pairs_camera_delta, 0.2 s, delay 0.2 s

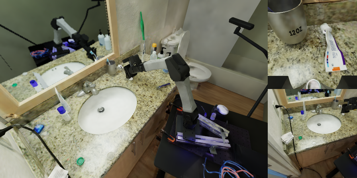R -45 -101 1035, -54 4 84, 72 -49 49, 28. Camera 671, 0 -71 -70

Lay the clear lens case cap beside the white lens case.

position x=+5 y=-13 z=-19 rotation rx=+0.1 ry=-0.1 rz=+0.1 grip=+19
